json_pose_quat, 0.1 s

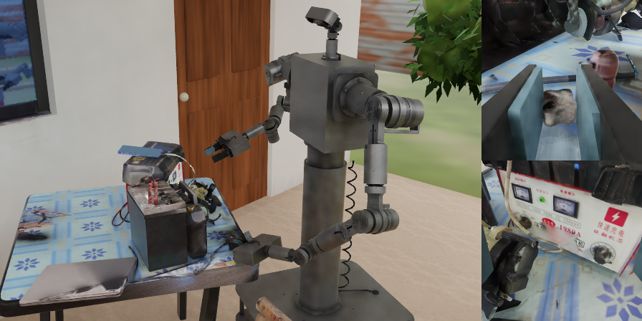R 321 -388 195, 93 5 -38, 5 -100 0, 82. L 395 104 41, 46 -86 -21, -88 -47 0, 17. Camera 943 1678 956, -32 -88 -34, -94 34 0
{"right": {"position": [0.321, -0.388, 0.195], "rotation": [0.014, -0.829, -0.023, -0.558], "gripper": 0.082}, "left": {"position": [0.395, 0.104, 0.041], "rotation": [0.325, 0.667, -0.398, 0.539], "gripper": 0.017}}

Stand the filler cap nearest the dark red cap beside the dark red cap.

{"right": {"rotation": [0.014, -0.829, -0.023, -0.559]}, "left": {"position": [0.395, 0.103, 0.032], "rotation": [0.324, 0.667, -0.398, 0.541], "gripper": 0.007}}
